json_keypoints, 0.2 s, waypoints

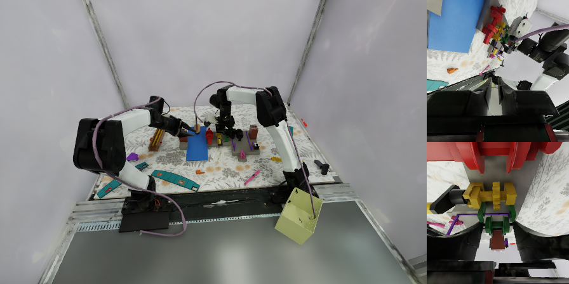R 369 -87 62, 1 -1 -100, 100 -1 1, 72. L 255 118 177, 34 -72 -60, 49 -41 77, 17. Camera -381 67 707, 73 -6 -69, -8 -100 0
{"right": {"points": [368.5, -86.1, 181.6, 323.5, -86.7, 61.2, 415.3, -87.9, 61.9]}, "left": {"points": [213.5, 204.7, 249.5, 263.6, 110.5, 191.5, 245.5, 125.9, 162.8]}}

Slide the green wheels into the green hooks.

{"right": {"points": [368.9, -84.9, 179.5, 326.1, -85.5, 59.2, 413.2, -86.4, 59.7]}, "left": {"points": [213.5, 204.8, 249.4, 263.9, 110.3, 192.0, 245.4, 126.1, 162.5]}}
